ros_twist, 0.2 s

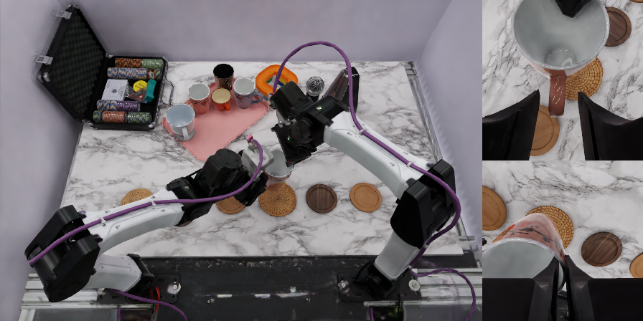R 288 -83 150, 30 16 -94, 36 -93 -4, 7. L 238 2 129, 51 -70 -50, -81 -59 0, 44. Camera -165 47 947, 49 -1 -87, -1 -100 0

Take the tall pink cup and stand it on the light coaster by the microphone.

right_twist: {linear: {x: 0.002, y: 0.002, z: 0.000}, angular: {x: 0.00, y: 0.00, z: 0.00}}
right_gripper: {position: 0.000}
left_twist: {linear: {x: -0.070, y: 0.100, z: 0.058}, angular: {x: 0.01, y: 0.01, z: 0.00}}
left_gripper: {position: 0.045}
